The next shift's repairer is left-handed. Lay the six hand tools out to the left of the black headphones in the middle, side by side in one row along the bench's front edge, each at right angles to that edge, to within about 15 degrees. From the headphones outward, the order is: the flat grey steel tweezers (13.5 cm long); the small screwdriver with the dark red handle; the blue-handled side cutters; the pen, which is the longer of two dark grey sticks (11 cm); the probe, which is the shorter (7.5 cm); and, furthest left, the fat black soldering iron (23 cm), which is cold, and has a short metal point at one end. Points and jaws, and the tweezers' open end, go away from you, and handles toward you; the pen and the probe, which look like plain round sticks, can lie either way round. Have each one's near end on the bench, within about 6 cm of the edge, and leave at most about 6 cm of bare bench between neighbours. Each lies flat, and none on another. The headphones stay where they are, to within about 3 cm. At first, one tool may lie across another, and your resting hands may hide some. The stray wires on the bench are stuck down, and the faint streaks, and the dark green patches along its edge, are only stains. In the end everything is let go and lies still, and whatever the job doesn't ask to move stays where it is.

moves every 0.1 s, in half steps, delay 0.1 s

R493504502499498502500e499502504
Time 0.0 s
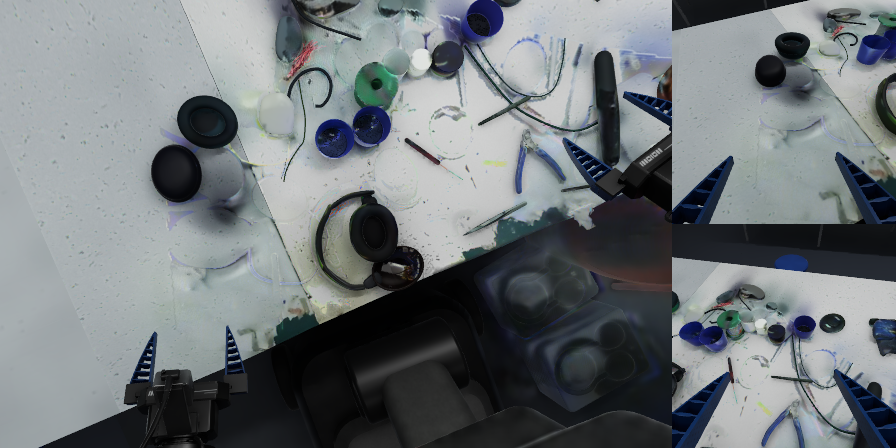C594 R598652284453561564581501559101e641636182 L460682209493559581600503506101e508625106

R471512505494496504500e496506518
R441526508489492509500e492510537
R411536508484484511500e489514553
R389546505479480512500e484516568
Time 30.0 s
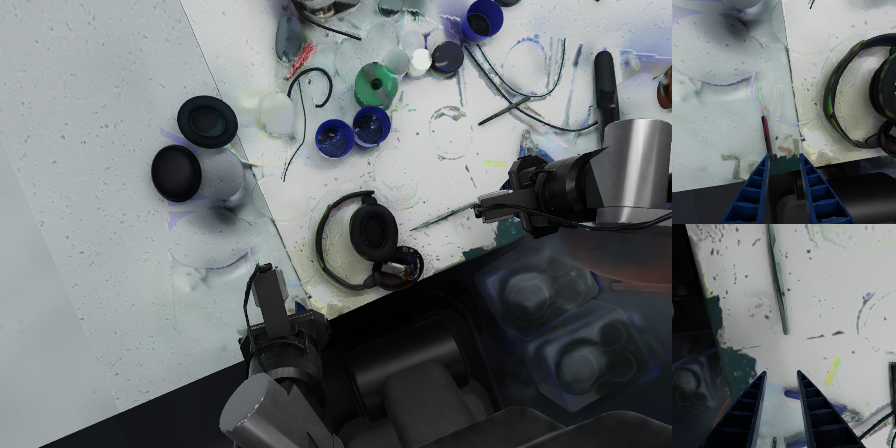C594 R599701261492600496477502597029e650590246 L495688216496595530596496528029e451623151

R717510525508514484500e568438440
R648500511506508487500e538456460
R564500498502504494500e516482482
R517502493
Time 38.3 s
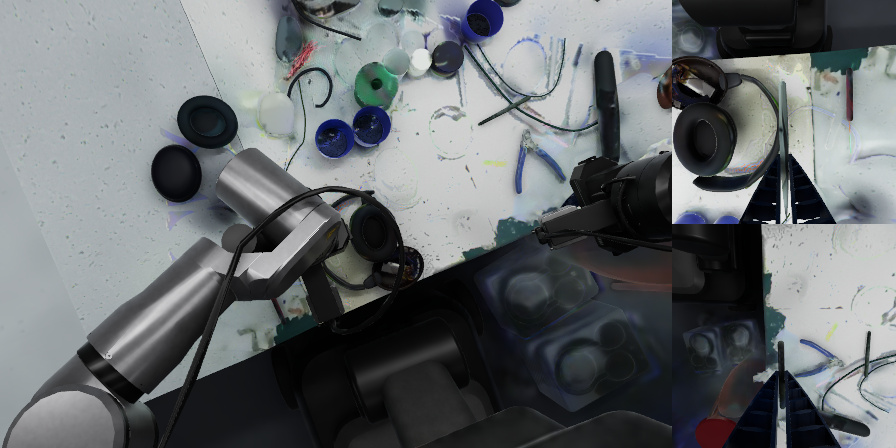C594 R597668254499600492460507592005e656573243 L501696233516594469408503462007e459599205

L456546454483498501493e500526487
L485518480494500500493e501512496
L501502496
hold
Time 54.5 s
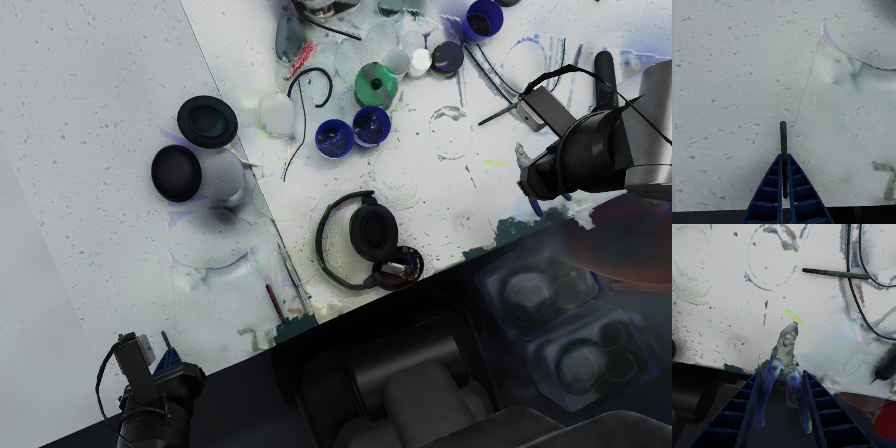C594 R589678267501600497582501558041e644581253 L446704195485591538592499539005e461608112

L497500497
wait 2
R494504498500494500490e494504504
R480518491500478500490e481510513
R460538480497458501490e461520521
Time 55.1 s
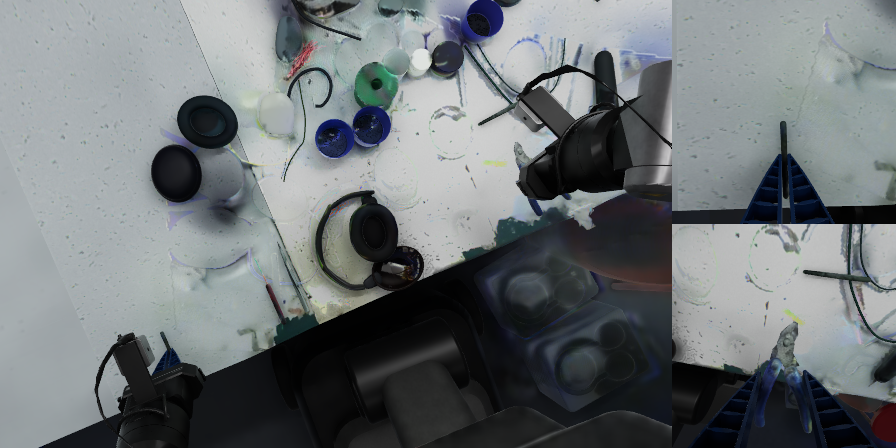C594 R587679267500600498577501563041e641582254 L446704195484591538592500539005e461608112

R444552471497440503490e447526527
R436560464499426504490e434530529
R436566458501418503490e424530527
R439566455502414501490e416528525
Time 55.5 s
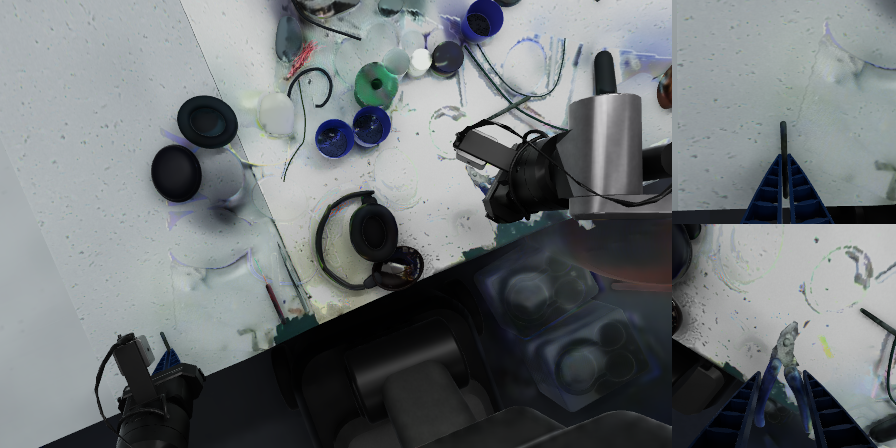C594 R575689262499600497542503591041e632586258 L446704195484591538592500539005e461608112

R445562455503412499490e413524520
R452554459503418499490e418518513
R463546465503428499490e430514508
R477534475503444499490e446508503
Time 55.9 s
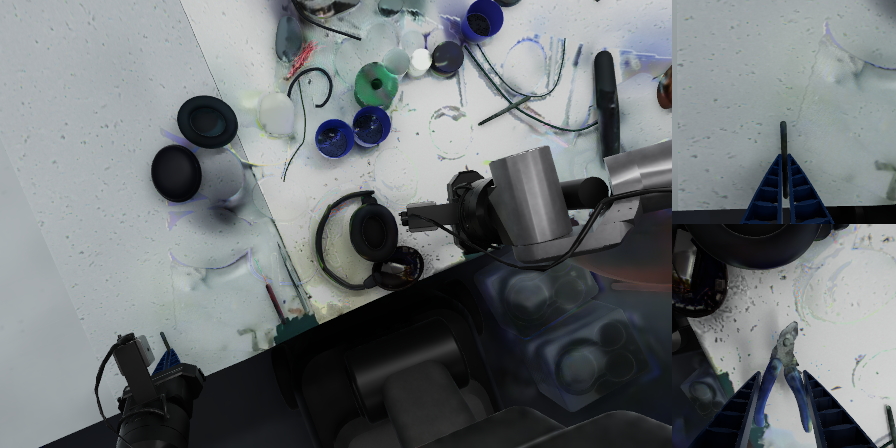C594 R563702252499600499475501597041e615591262 L446704195484591538592500539005e461608112

R489520484503468499490e468504502
R497508495503488499490e485502499
R501504498
hold
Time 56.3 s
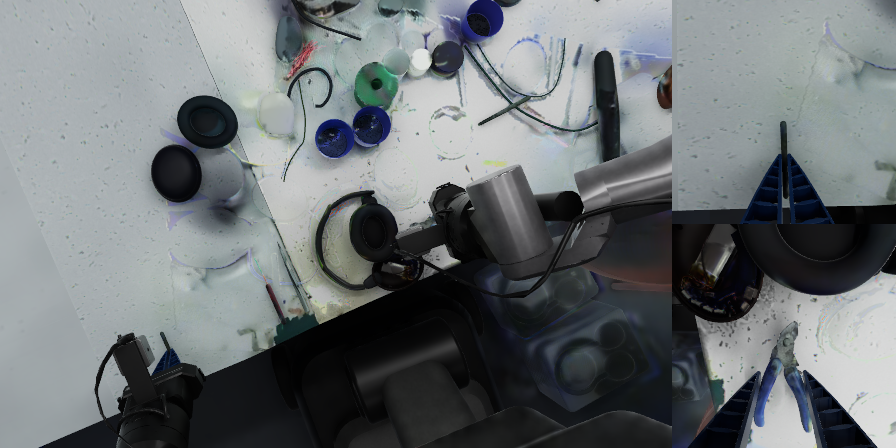C594 R561704250500600500461500592041e609592263 L446704195484591538592500539005e461608112

hold
R504502499
R504502499
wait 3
R500508500 L500508500
R500516500 L500516500
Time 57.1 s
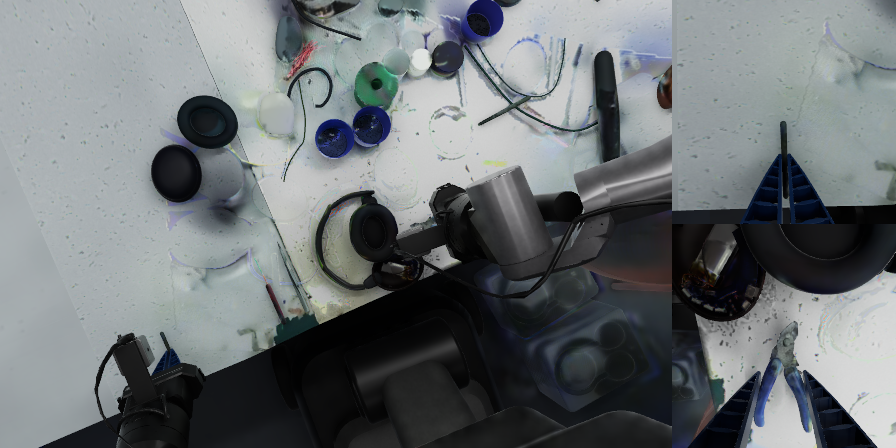C594 R561705250500600500461499592041e610593262 L445705194484591537592500539005e461608112

R501520496 L503518503
R503520497e519540487 L503518505
R501518496e523544487 L503516505
R500516494 L503514503
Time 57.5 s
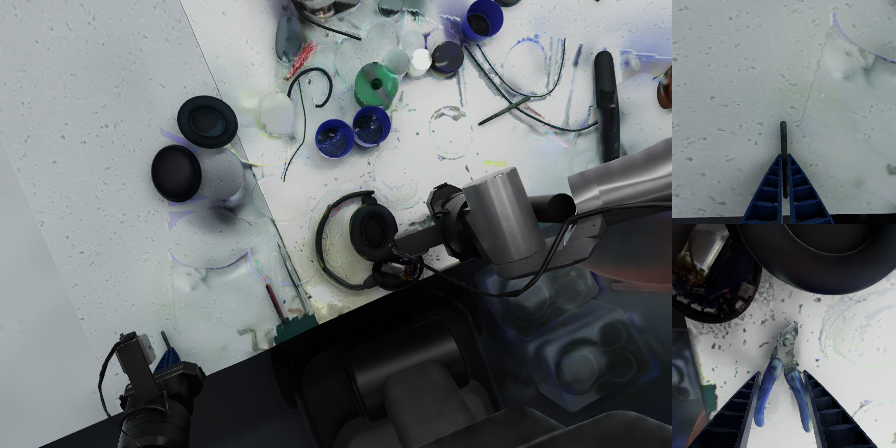C594 R562708251500600501460499592041e610596261 L445708194484591537592500539005e462610113

R499512497 L503512503
R498508499 L503510503
R498504499500500500540e509516492 L503504503500500500518
R499502497498500499540e510514495 L503500503500500500518
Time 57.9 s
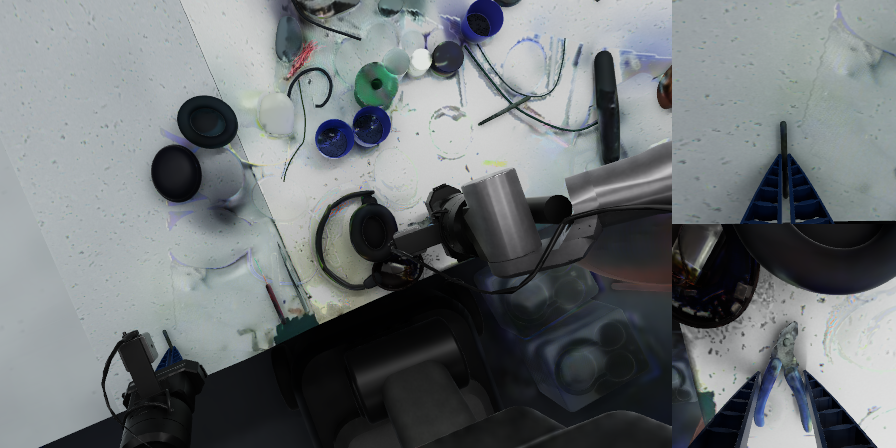C594 R562710250500600501460500592043e612600260 L445710194484592537592500539007e462612113

R499502497497502501537 L505500504500500500513
R500500500500502500517 L504500506
L504498506
L503498503
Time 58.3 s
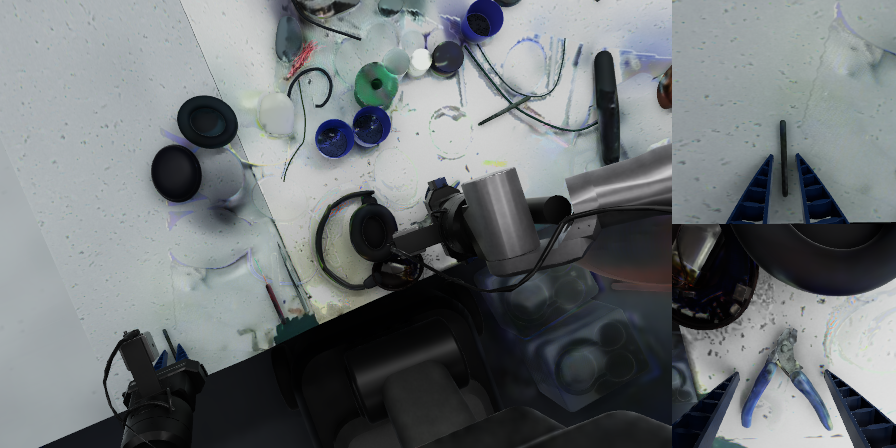C594 R562711250500600500461500592083e613601260 L446711194484591537592501539022e462612113

hold
hold
R501476498 L500482500
R501452498 L502464501
R515422518498514499477 L496428499500500500540
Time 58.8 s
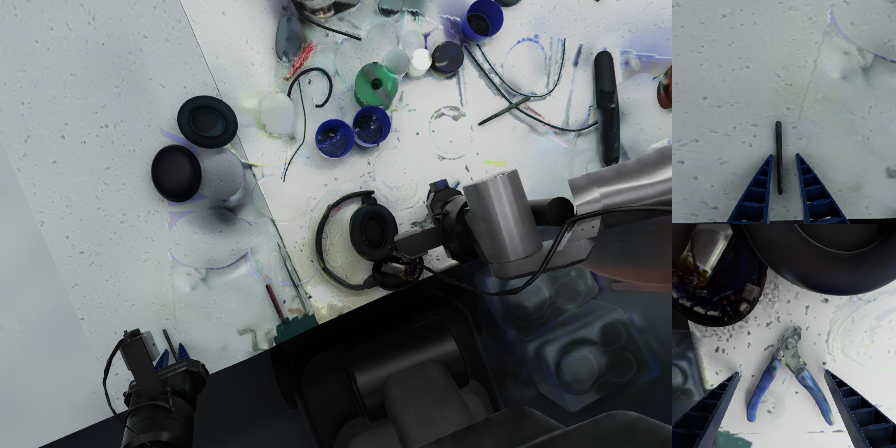C594 R562708249501600500461501592083e614599260 L446708195484591537592500539022e461610113

R532404530496528499477 L497400497500500500540
R551410549496532499487 L494386498501502503540
R565422553496532499500 L497388497499502502532
R542458537500520500500 L497436497499500502519
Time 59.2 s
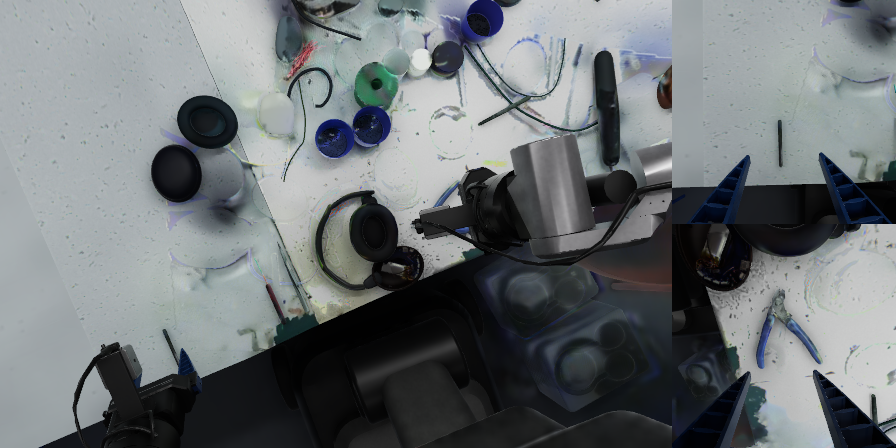C594 R573689256502600495482506598060e624588261 L446685195485591538592499539081e457597110

R510486516 L497482497499500502506
L497500495
hold
hold
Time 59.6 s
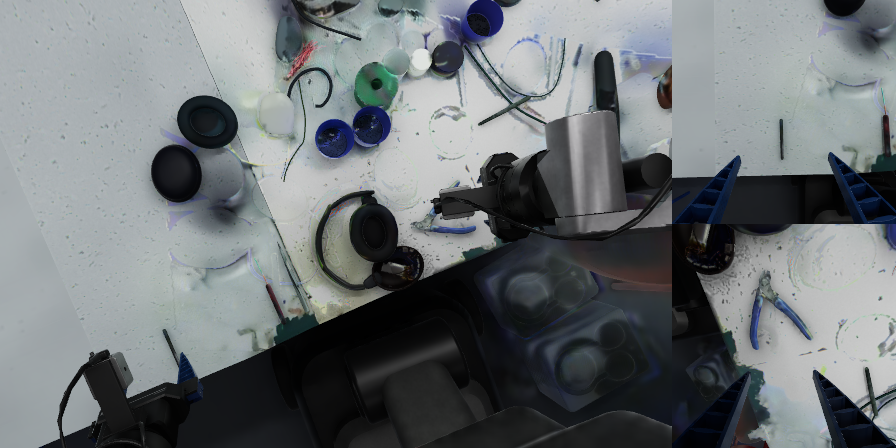C594 R574687258501600495484505599060e630584260 L446682195484591538592500539087e456592109

hold
R508504509498512499500e505500497
R528516530496540501500e524502491
R563534563495576503500e546504482
R605546591497608503500e564502471
R647548616502626501500e573500463
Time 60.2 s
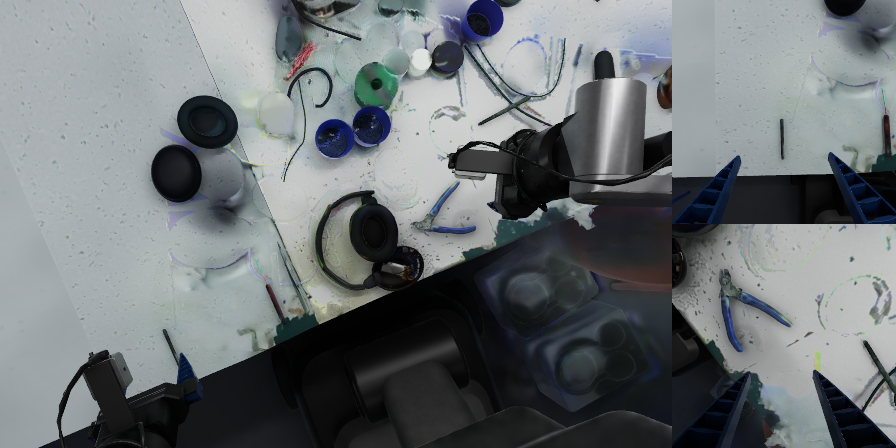C594 R584692270494600493534508594060e637584256 L446682195484591538592500539087e456592109

R688540627508632501500e573496457
R715522628517628499500e570490454
R724504612520612496500e559486456
R694492583520586496500e543488466
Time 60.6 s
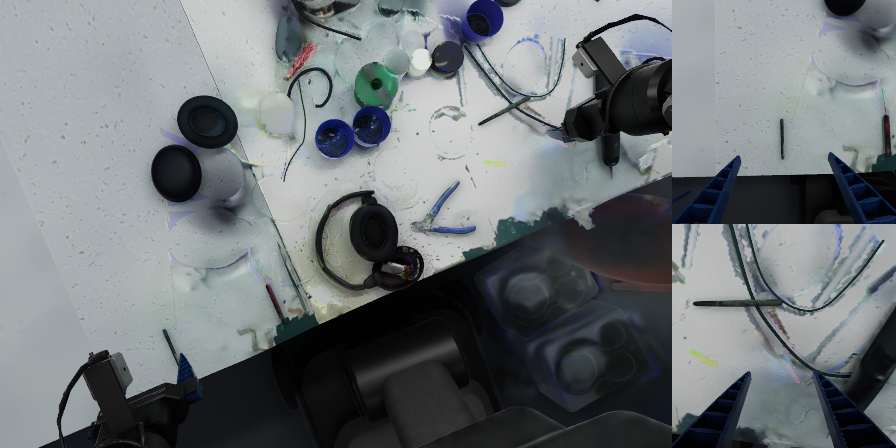C594 R619697294493599508592503539060e649583249 L446682195484591537592500539087e456592109

R630490547514552496500e527490477
R554496514505518497500e509496490
R510500501
hold
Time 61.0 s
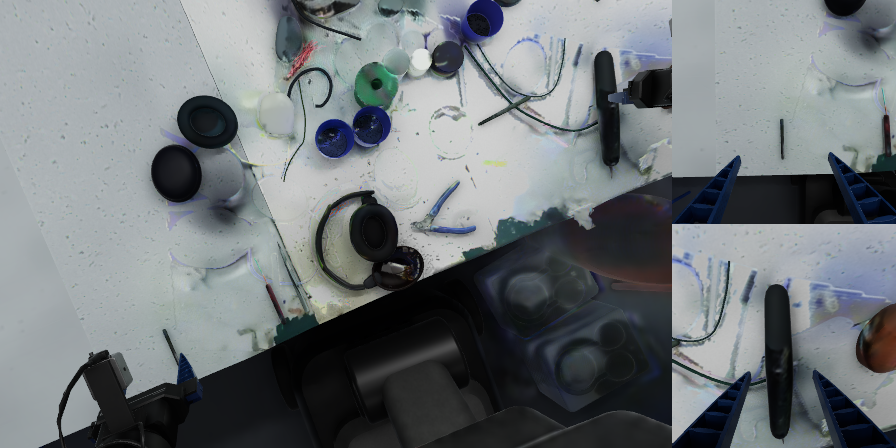C594 R640695303499598517600500509060e654581245 L446682195484591537592500539087e456592109

R501502496
R503502497
R503502497
hold
L502502501e500502500
L506506506501500498500e501510503
L515512518504502495500e500522506
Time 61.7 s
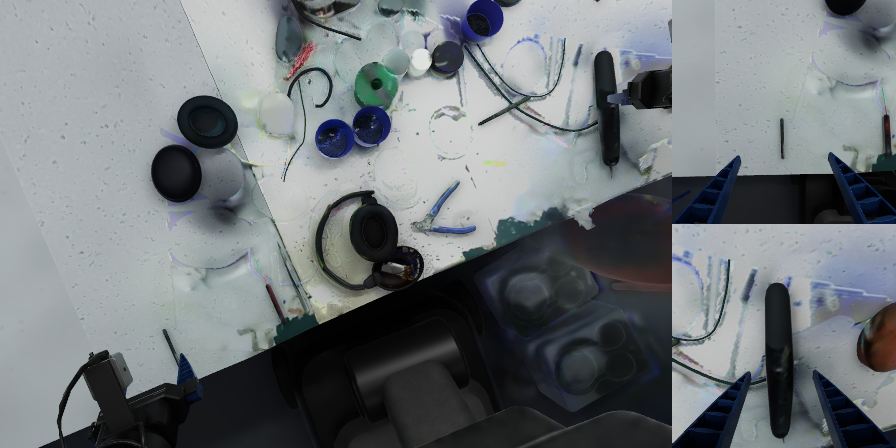C594 R640695303499598517600500509060e654581245 L446683195484591537592500539087e456594110

L522516530505502491500e501534511
L533522540506504489500e500546519
L542524552508506488500e500554525
L556526561509508486500e500560532
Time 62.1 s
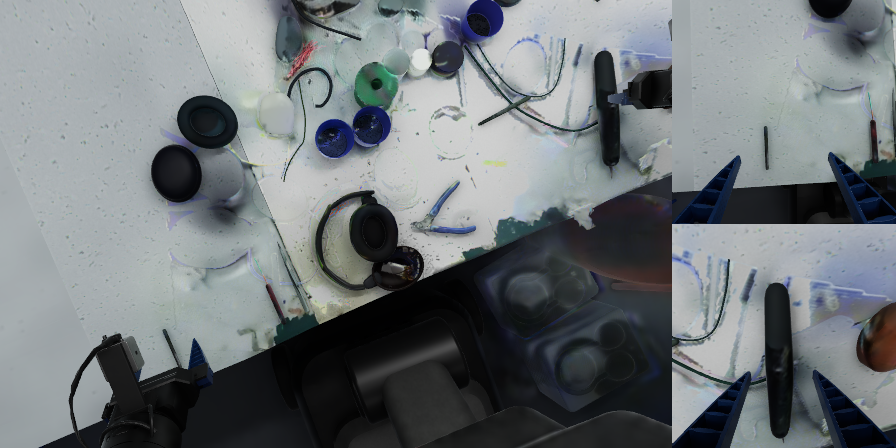C594 R640695303499598517600500509060e654581245 L451687201491591540593493537087e456600113

L568528573509512484500e498566544
L584526585510516482500e499570554
L598522591509520480500e500572565
L613516598511526480500e500570578
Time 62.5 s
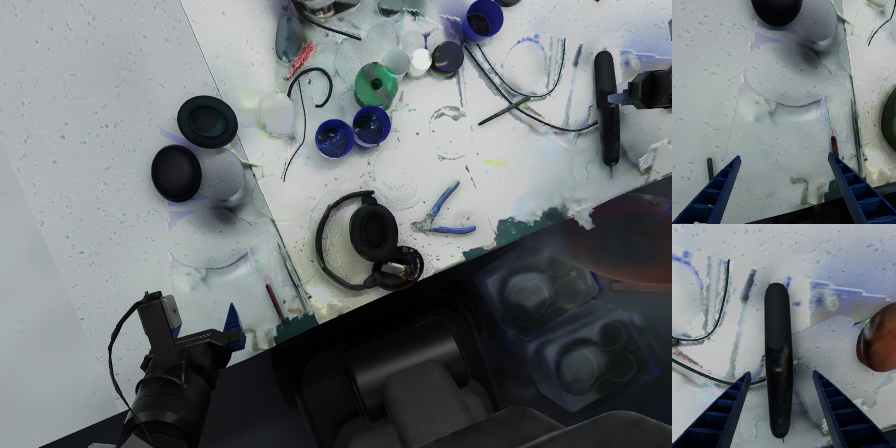C594 R640695303499598517600500509060e654581245 L469693217508589546594478526087e456614124

L626508603513532481500e502564589
L640500599510536482500e505560601
L650490594511540487500e507552612
L658484588512546489500e511542620
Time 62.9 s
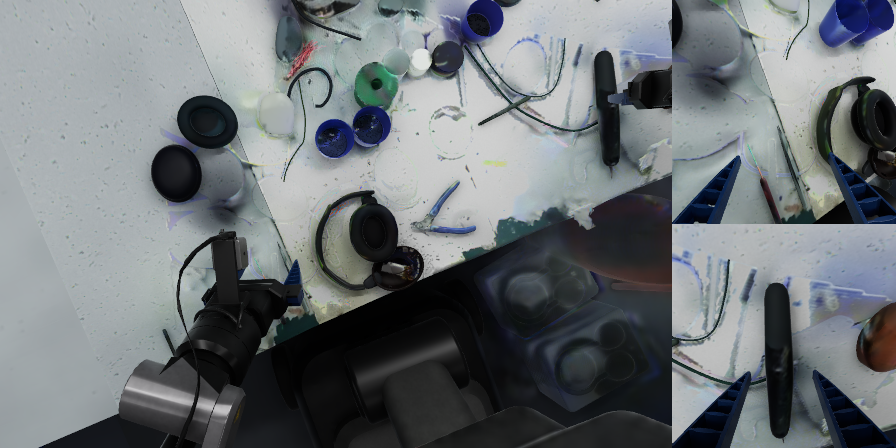C594 R640695303499598517600500509060e654581245 L496694237530583547594466500087e457626143

L661480574511550493500e515530625
L657476560509552497500e519518628
L651474546510554501500e523504628
L639476531512556508500e528494625
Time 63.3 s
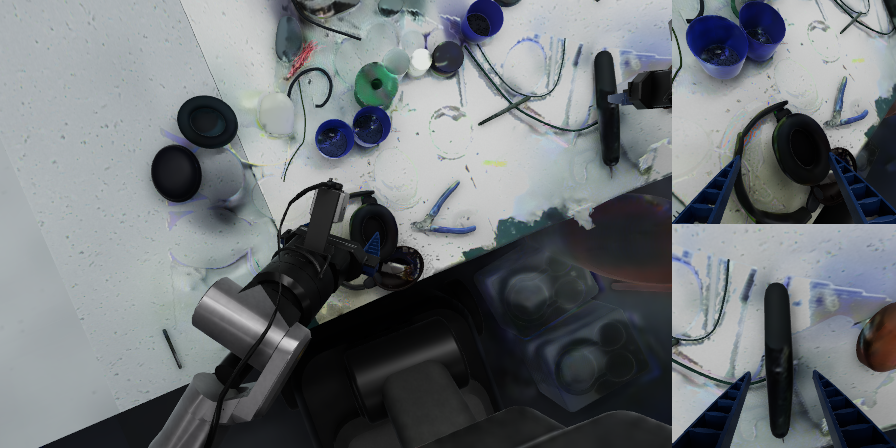C594 R640695303499598517600500509060e654581245 L528690249548579538586465464087e461630168

L627480519513556513500e532484620
L611484507511552516500e536474613
L592490501511550518500e539468604
L575496497510548520500e541462594
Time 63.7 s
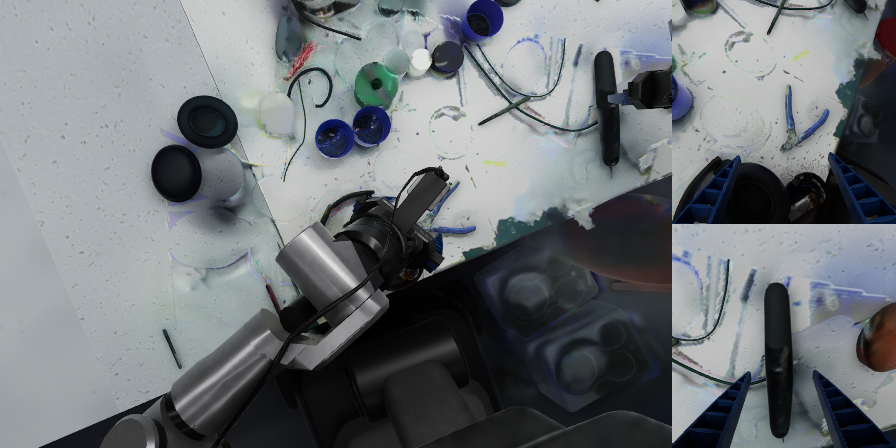C594 R640695303499598517600500509060e654581245 L549688251552581526572475435087e466627188

L556502495511544523500e540460583
L544502495511540523500e538460569
L530504497510534522500e537462559
L519504500510528520500e532466549
